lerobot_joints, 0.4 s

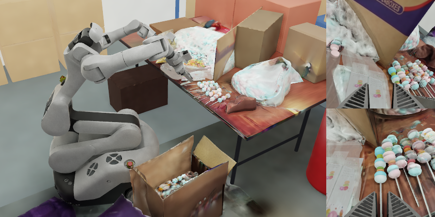R joints 62 -9 -114 -103 167 14 -58, 573 151 671, 57 17 -80, 4 -98 -18, 16. L joints 63 63 -32 -117 -111 57 17, 564 293 726, 75 -43 -50, -21 -88 43, 38. Camera 165 -1605 1674, 11 82 -56, 99 -13 0
{"right_j1.pos": 62.3, "right_j2.pos": -8.5, "right_j3.pos": -114.3, "right_j4.pos": -102.8, "right_j5.pos": 166.6, "right_j6.pos": 13.9, "right_j7.pos": -57.9, "right_grip.pos": 13, "left_j1.pos": 63.1, "left_j2.pos": 63.3, "left_j3.pos": -32.3, "left_j4.pos": -116.7, "left_j5.pos": -111.1, "left_j6.pos": 57.1, "left_j7.pos": 17.3, "left_grip.pos": 31}

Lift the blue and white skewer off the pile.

{"right_j1.pos": 61.1, "right_j2.pos": -7.5, "right_j3.pos": -114.9, "right_j4.pos": -100.7, "right_j5.pos": 166.0, "right_j6.pos": 13.5, "right_j7.pos": -56.9, "right_grip.pos": 14, "left_j1.pos": 63.3, "left_j2.pos": 63.5, "left_j3.pos": -32.4, "left_j4.pos": -116.6, "left_j5.pos": -111.1, "left_j6.pos": 56.9, "left_j7.pos": 17.2, "left_grip.pos": 31}
